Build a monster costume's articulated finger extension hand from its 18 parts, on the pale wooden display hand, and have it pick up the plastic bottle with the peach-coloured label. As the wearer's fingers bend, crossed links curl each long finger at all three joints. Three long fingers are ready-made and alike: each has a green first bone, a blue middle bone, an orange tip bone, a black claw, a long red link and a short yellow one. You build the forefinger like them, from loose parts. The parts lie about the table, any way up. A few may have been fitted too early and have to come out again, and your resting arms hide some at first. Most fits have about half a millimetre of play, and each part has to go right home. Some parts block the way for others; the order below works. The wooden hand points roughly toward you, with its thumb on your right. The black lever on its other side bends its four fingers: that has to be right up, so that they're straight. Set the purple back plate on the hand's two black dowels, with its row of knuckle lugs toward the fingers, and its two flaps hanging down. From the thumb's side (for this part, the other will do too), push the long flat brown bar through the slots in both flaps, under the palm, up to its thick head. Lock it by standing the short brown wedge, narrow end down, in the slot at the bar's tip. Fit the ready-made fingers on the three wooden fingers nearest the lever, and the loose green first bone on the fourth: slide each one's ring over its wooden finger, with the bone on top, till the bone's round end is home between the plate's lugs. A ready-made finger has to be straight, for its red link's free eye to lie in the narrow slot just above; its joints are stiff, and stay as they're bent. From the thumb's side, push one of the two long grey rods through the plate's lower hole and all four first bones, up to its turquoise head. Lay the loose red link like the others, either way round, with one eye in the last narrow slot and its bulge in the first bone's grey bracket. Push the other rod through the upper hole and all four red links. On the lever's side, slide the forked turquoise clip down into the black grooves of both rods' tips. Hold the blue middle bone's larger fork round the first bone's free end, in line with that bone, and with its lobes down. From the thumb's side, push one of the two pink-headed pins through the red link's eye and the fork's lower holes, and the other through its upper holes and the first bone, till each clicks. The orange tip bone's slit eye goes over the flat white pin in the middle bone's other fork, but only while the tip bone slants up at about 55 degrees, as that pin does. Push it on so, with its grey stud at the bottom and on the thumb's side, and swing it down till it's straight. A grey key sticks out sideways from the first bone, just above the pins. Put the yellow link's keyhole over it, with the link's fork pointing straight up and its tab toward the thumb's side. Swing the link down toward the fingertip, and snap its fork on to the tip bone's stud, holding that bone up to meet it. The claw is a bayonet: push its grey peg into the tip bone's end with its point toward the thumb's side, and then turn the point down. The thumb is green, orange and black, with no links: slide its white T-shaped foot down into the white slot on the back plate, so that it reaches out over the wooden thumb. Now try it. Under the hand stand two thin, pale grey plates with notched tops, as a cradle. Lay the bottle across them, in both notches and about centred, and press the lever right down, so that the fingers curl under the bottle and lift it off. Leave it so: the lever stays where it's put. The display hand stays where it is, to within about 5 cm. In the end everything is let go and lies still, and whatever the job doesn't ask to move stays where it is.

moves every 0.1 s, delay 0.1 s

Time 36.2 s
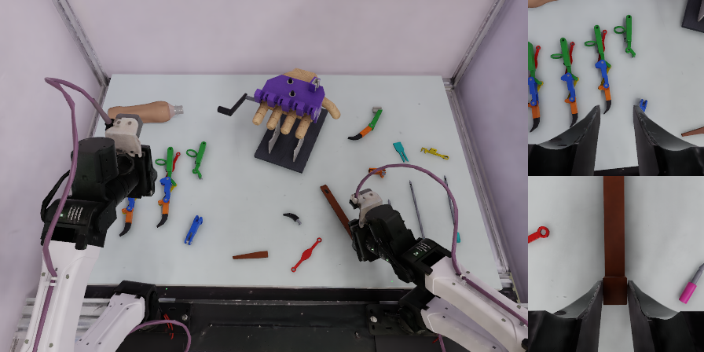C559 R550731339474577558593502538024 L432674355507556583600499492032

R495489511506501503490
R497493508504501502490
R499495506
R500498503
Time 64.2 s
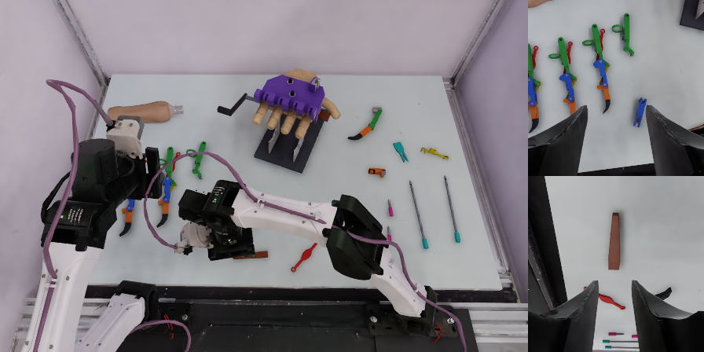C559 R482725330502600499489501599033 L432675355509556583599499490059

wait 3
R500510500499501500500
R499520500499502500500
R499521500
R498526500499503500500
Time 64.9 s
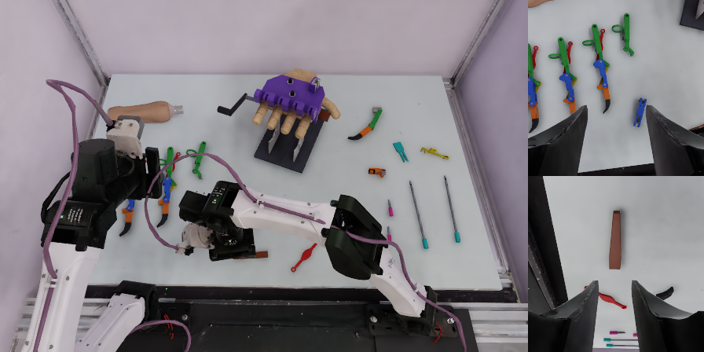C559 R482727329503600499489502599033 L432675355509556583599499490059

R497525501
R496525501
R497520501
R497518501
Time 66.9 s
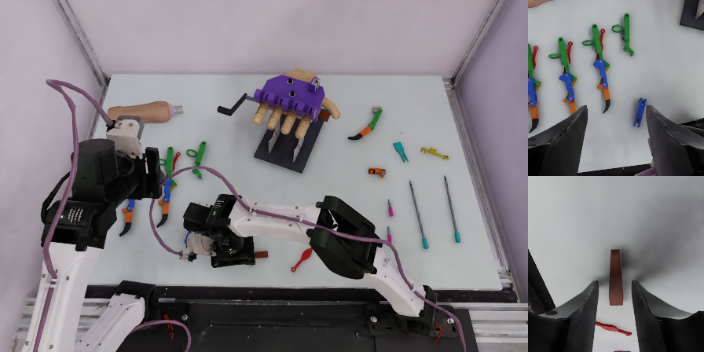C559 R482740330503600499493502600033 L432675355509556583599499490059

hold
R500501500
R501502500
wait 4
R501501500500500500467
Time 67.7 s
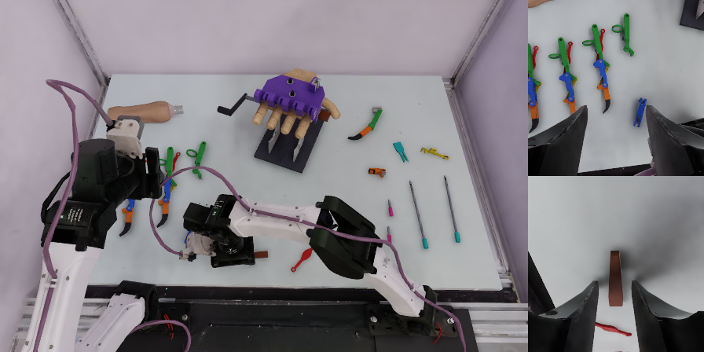C559 R482740330503600499493501600033 L432675355509556583599499490059

R501501500500500500467
R501501499499500500479
R501501499499500500487
R501501499499500500487
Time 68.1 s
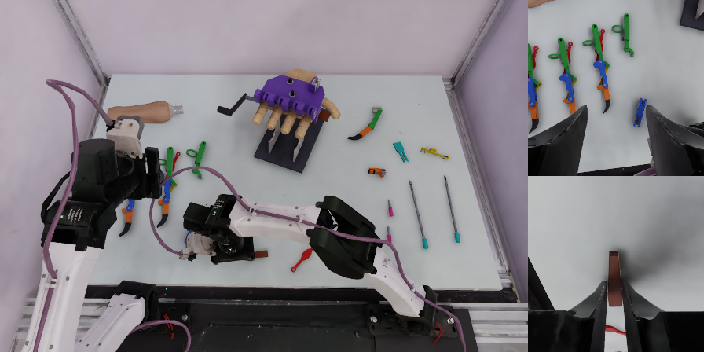C559 R482740330503600499493501600014 L432675355509556583599499490059

R501501499499500500487
R501501499
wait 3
R501501499
R501501499
R501501499
R501501499
R501490498
R501478498
R501470499
R500462499
R497464501
R497471501
R498476500
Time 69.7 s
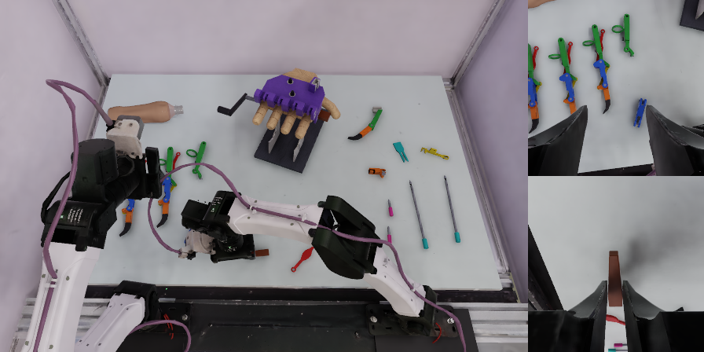C559 R482736330505600498493502600014 L432675355509556583599499490059

R497478501501500503490
R495478502501500504490
R494478502501500504490
R494479502501500504490
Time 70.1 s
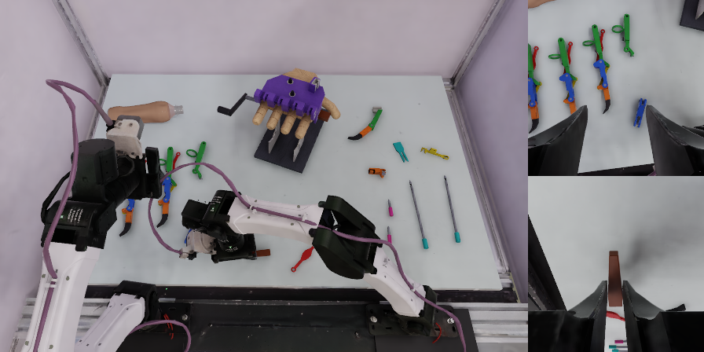C559 R483735329506600498493503600014 L432675355509556583599499490059

R496483501501500504490
R499489501
R500494500
hold
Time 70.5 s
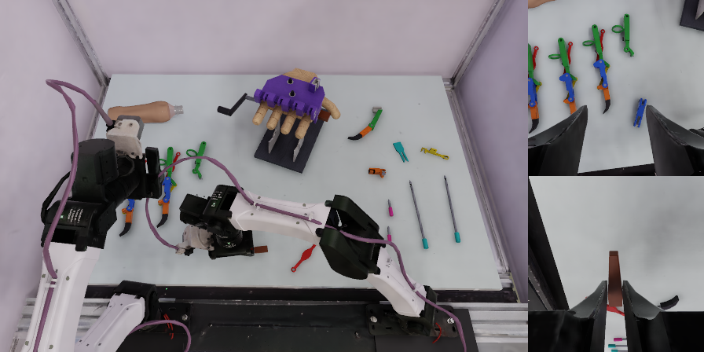C559 R481730330502600499493501600014 L432675355509556583599499490059

R501504500
R501505500
R500505500
R500505500
R500505500
R500505500
R501505500
R500505500
R500505500
R501504500
R501504500
R501504499
R501504499
R501504499
R513494498498503500490 L509494508503507502500
R524484496497506501490 L518487516506514503500
R543470492496512504490 L534477527511524506493
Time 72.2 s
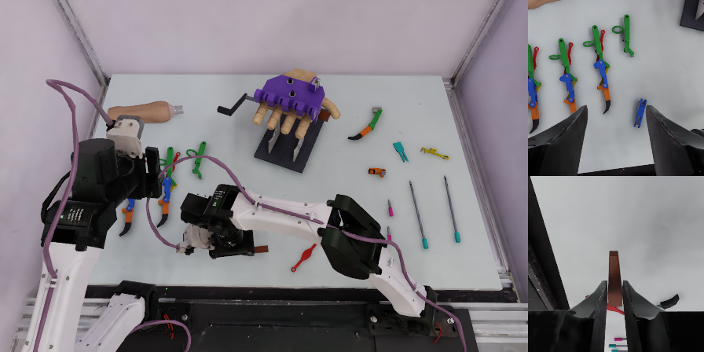C559 R483731329504600498494503600014 L432674355509555583599500489059

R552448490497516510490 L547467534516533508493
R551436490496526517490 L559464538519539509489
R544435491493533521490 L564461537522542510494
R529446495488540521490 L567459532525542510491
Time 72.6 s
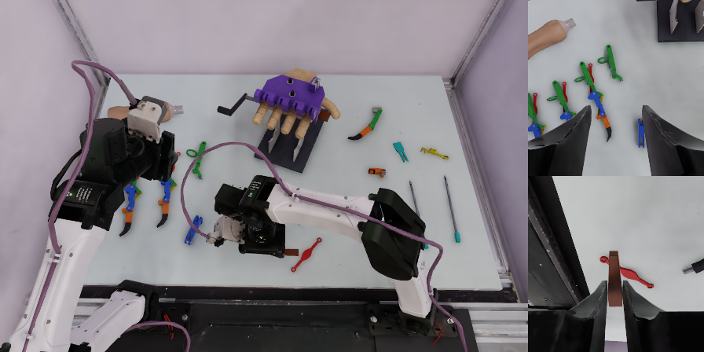C559 R501721327499600492511508599007 L444667366528547584593509464049

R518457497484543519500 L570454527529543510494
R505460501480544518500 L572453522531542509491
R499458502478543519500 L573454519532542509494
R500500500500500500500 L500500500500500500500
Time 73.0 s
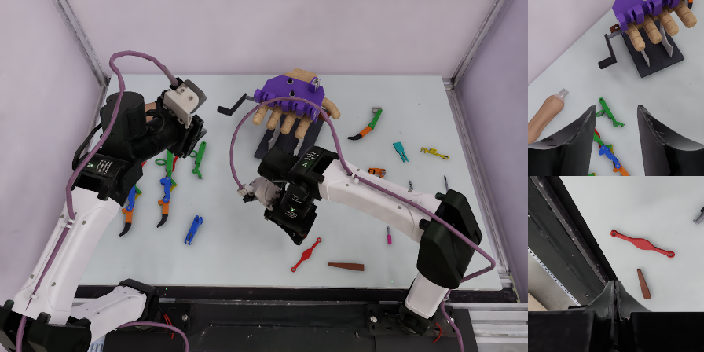C559 R509709330476596485548525584000 L462657375556532577571529436039

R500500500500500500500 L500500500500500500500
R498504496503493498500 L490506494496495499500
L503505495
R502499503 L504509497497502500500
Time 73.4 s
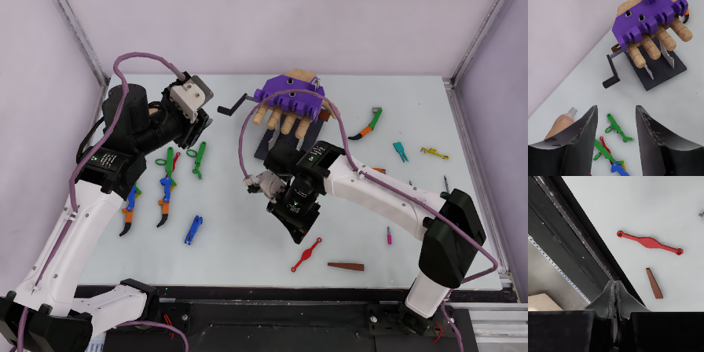C559 R509708330474595483552529580000 L464653377558528576569534435037

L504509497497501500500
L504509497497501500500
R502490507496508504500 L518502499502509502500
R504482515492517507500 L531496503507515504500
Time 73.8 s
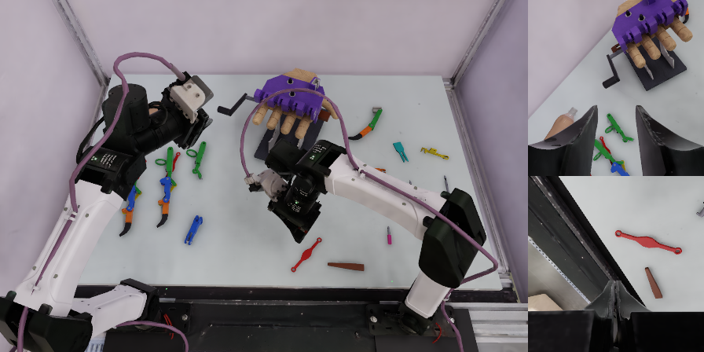C559 R509708330474595483553529580000 L464653377559528576568534435037

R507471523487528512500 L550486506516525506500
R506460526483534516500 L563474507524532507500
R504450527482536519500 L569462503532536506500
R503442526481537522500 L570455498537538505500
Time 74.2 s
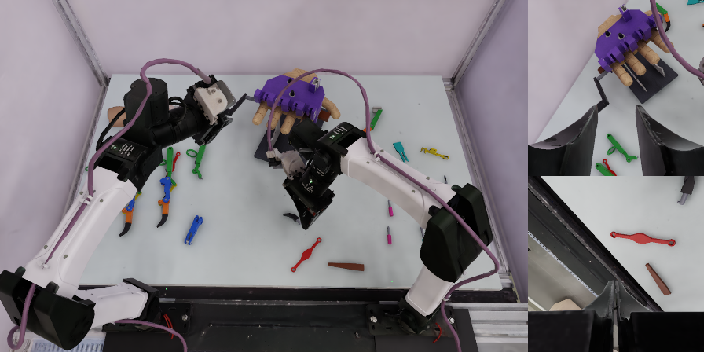C559 R514704339462591481570541559000 L477654379572525565551543426037

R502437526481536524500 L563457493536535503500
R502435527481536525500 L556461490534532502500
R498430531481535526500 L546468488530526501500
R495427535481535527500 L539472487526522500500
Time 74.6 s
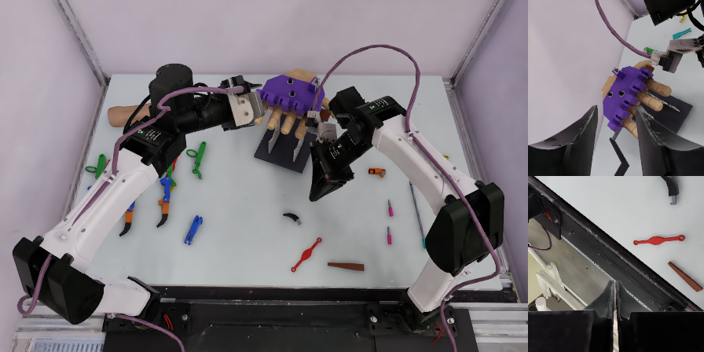C559 R519692351440579487576562520000 L496645379589512544526566430037

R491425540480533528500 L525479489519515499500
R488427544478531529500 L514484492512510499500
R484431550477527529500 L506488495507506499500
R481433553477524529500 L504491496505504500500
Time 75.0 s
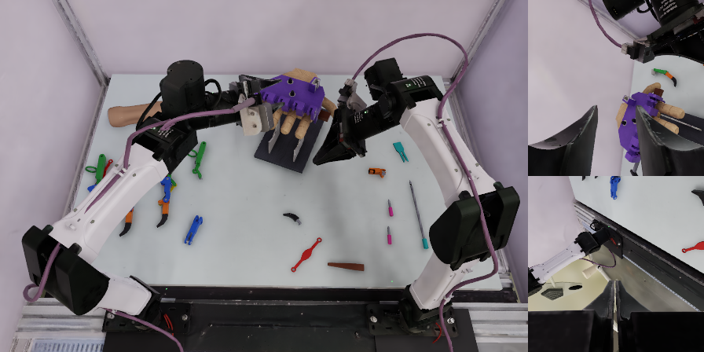C559 R520673365421562501561578484000 L503641377594506533517577438037

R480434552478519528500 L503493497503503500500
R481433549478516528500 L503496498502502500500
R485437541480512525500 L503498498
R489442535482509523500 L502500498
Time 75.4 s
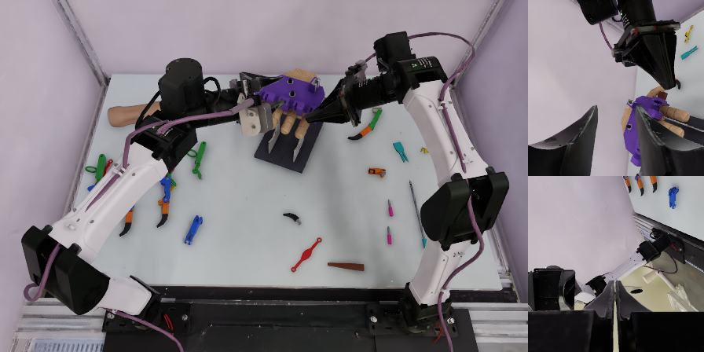C559 R516659381410543509535582456000 L503639377595504531516579440037

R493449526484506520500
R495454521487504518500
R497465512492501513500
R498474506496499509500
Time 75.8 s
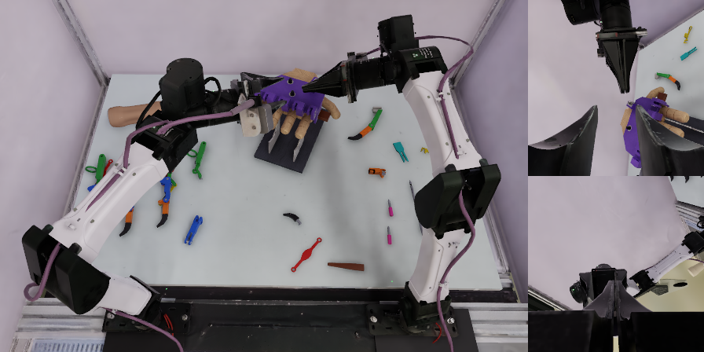C559 R514649390405530511518578440000 L504639377595504530515579440037

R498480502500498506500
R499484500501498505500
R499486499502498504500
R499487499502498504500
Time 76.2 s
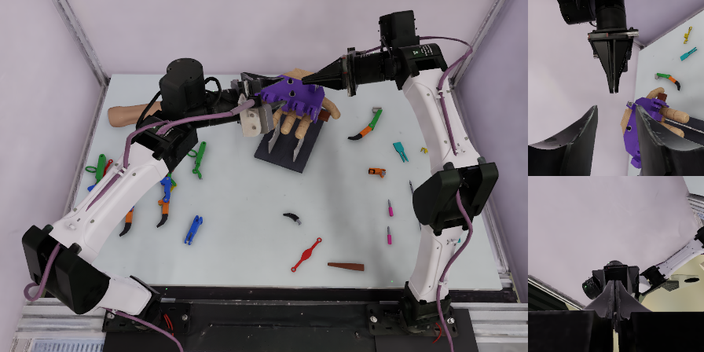C559 R514646392404527511515576437000 L504639376595504530515579440037

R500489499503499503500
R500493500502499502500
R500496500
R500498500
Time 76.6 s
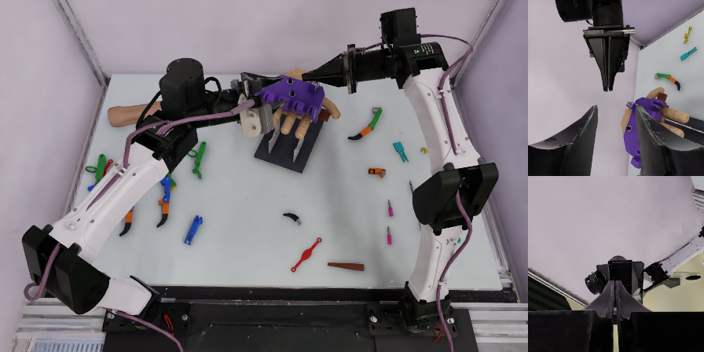C559 R513643392404524510513577438000 L504639376595504530515579440037

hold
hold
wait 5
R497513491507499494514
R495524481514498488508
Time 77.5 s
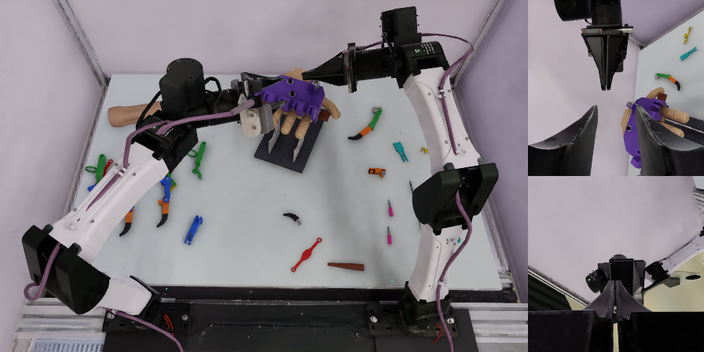C559 R513643392403524510513578439000 L504639376595504530515579440037

R495542466523494480512
R496551451530490473500
R501551438536484468512
R508552433539479466509
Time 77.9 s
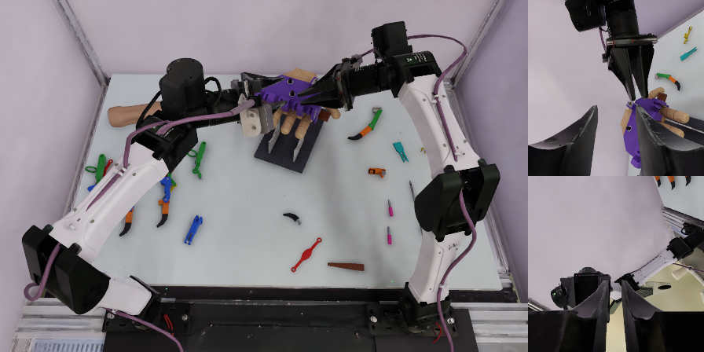C559 R512656385408538509529582451013 L504639376595504530515579440037

R520555434538475465513
R529560436535472465508
R536561439532468465512
R541560439530465465507
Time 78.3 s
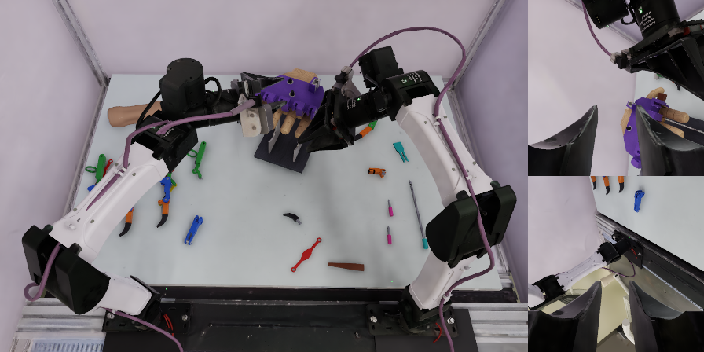C559 R514670366421561505560579488028 L504639376595504530515579440037

R544556441527461466505
R547554442525459467500
R548552447522457469500
R548553450520455469500
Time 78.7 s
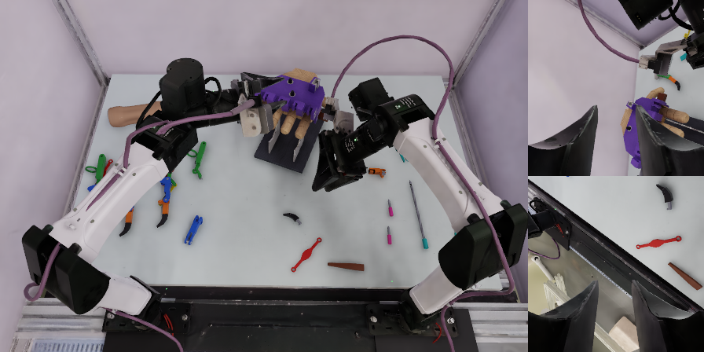C559 R523686349441581498577557529033 L504639376595504530515579440037

R545553455518454470500
R543554459516453471500
R537556466515453472500
R531558473516454474500
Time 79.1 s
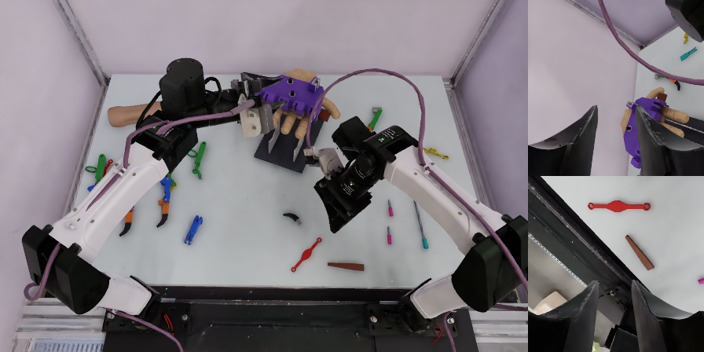C559 R533703334467594488567532567033 L504639376595504530515579440037

R525554481516457478500
R521549486516461481500
R519538494515468485500
R517531497514473488500
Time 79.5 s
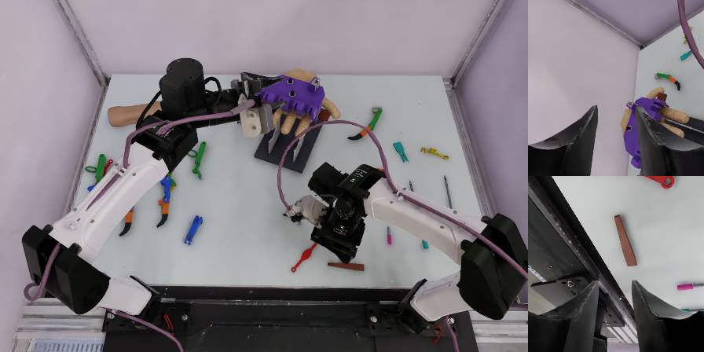C559 R538720324492599487538515591033 L504639376595504530515579440037

R513518502512482492500
R511509503509489494500
R509501505507494496500
R509500503505496497500
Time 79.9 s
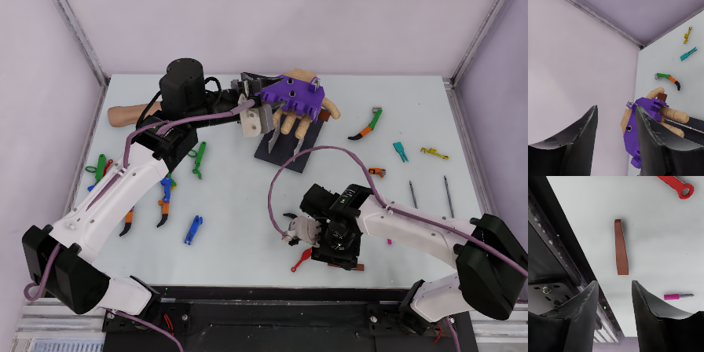C559 R540727323499600494523506597033 L504639376595504530515579440037

R510499500504496497500
R510499499503496497500
R510499498502497497500
R507500498501498497500
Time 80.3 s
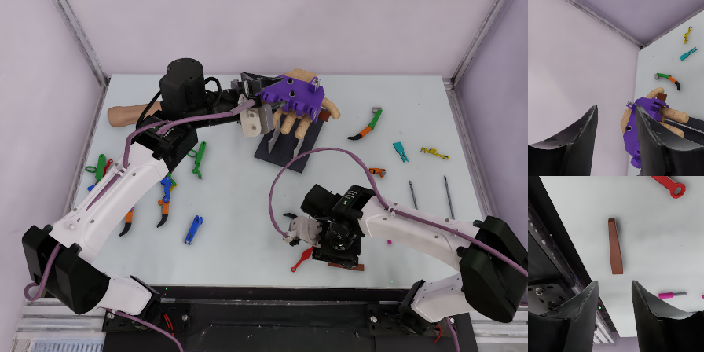C559 R540726324499600497521503598033 L504639376595504530515579440037

R505501498
R503501498
R502501498
R502500498
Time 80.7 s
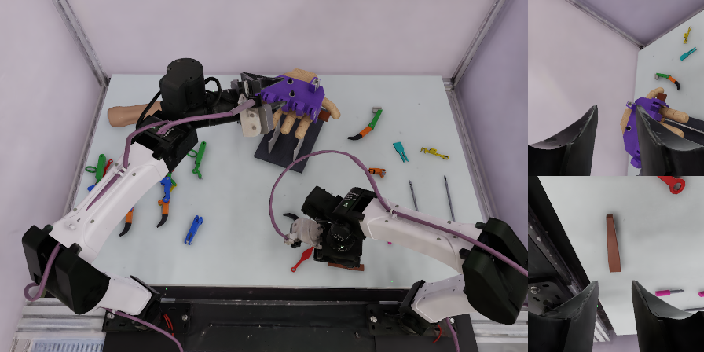C559 R541726324501600499519501598033 L504639376595504530515579440037

R502501498
R501500498
R501501498
hold
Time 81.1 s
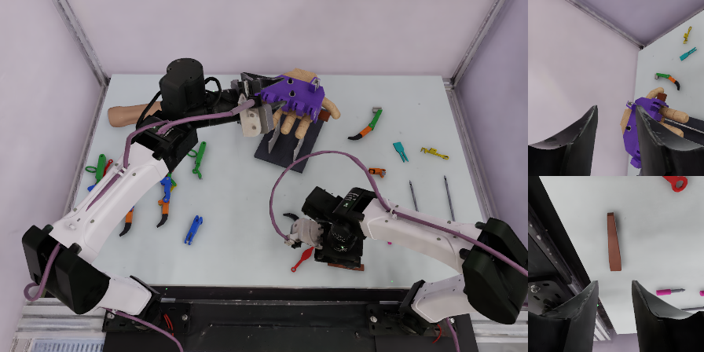C559 R542726323502600499519501598033 L504639376595504530515579440037

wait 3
R499511500500498500500
R499520499500497500500
R499520500500496500500
R495520503501496502500
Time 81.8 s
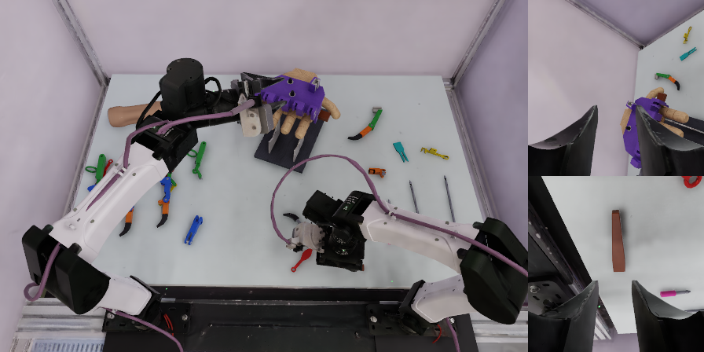C559 R544729322504600497519503598033 L504639376595504530515579440037

R492518507502496503500
R491519507502496503500
R492515506501497503500
R492513506502497503500
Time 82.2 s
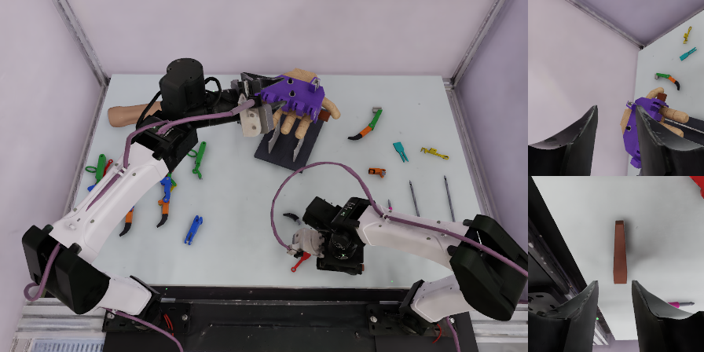C559 R544734321504600497516503599033 L504639376595504530515579440037

R493511506502498503500
R493512505502498502500
R494510505
R494511505
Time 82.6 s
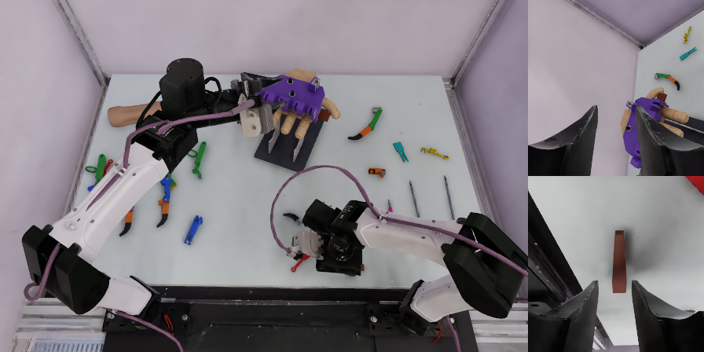C559 R544737322504600497515502599033 L504639376595504530515579440037

R494511505
R495509504
R495507504
R495504504
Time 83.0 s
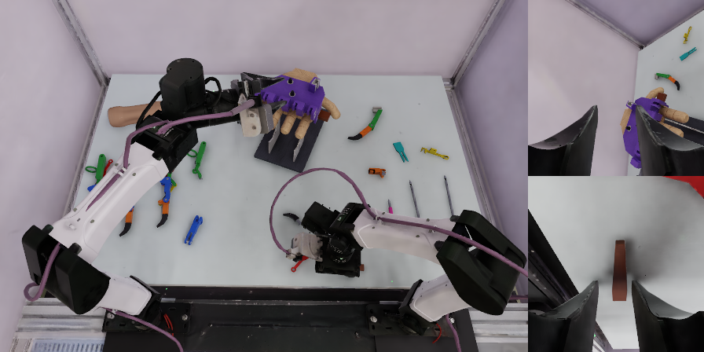C559 R543740322504600497515502599033 L504639376595504530515579440037

R495503504
R496503504
R496503503
R496503503
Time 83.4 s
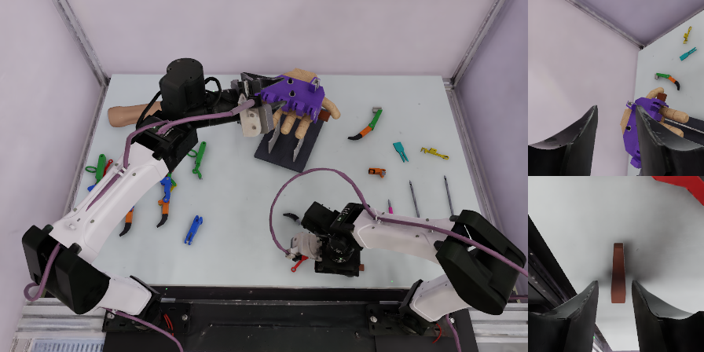C559 R543740322503600498514502599033 L504639376595504530515579440037

R497502503
R497502503
R497502503500500501467
R497502503500500501467
R497502501499500501479
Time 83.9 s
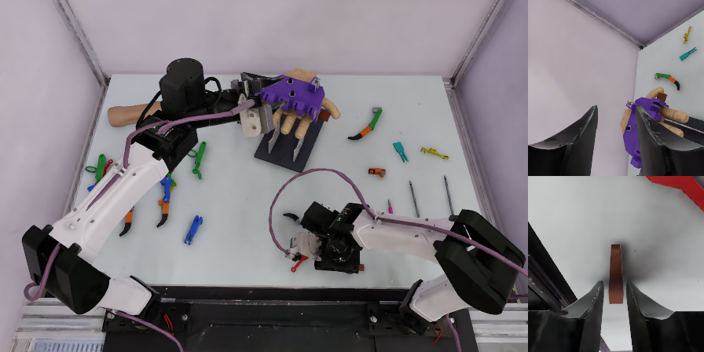C559 R543740323503600499514501599019 L504639376595504530515579440037

R498502500499500501486
R498502500499500501486
R498502500499500501486
R498502500
R498502500
R498502500
R498502500
R498502500
R498502500
R498502500
R498502500
R498490500
R498479500
R498471500
R496463501
